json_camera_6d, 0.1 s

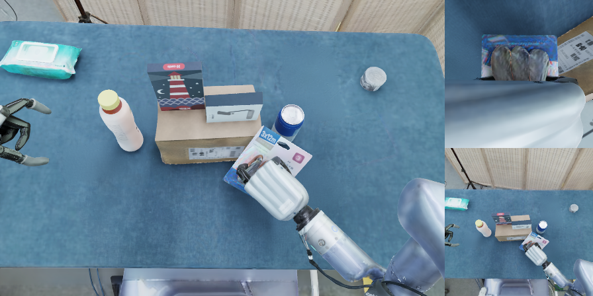R 88 59 673, -6 -10 99, -86 -50 -11, 69, tips -12 91 119, -24 150 132, -26 82 77, -42 82 68, -57 81 56. L -351 -25 615, 81 6 59, -7 -98 20, 88, tips 9 77 129, 23 154 139, 34 77 102, 40 80 69, 56 80 59. Camera 758, 4 -38 -92
{"right": {"position": [0.088, 0.059, 0.673], "rotation": [-0.508, 0.860, 0.057, -0.859, -0.500, -0.106], "gripper": 0.069, "thumb": [-0.012, 0.091, 0.119], "index": [-0.024, 0.150, 0.132], "middle": [-0.026, 0.082, 0.077], "ring": [-0.042, 0.082, 0.068], "little": [-0.057, 0.081, 0.056]}, "left": {"position": [-0.351, -0.025, 0.615], "rotation": [-0.589, 0.198, 0.784, -0.066, -0.978, 0.197], "gripper": 0.088, "thumb": [0.009, 0.077, 0.129], "index": [0.023, 0.154, 0.139], "middle": [0.034, 0.077, 0.102], "ring": [0.040, 0.080, 0.069], "little": [0.056, 0.080, 0.059]}}

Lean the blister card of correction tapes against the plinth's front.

{"right": {"position": [0.056, 0.056, 0.672], "rotation": [-0.368, 0.920, 0.137, -0.928, -0.356, -0.109], "gripper": 0.024, "thumb": [-0.012, 0.091, 0.119], "index": [-0.024, 0.150, 0.132], "middle": [-0.026, 0.082, 0.077], "ring": [-0.042, 0.082, 0.068], "little": [-0.057, 0.081, 0.056]}, "left": {"position": [-0.351, -0.025, 0.615], "rotation": [-0.589, 0.198, 0.783, -0.065, -0.978, 0.199], "gripper": 0.092, "thumb": [0.009, 0.078, 0.129], "index": [0.023, 0.154, 0.139], "middle": [0.034, 0.077, 0.102], "ring": [0.040, 0.080, 0.069], "little": [0.056, 0.080, 0.059]}}
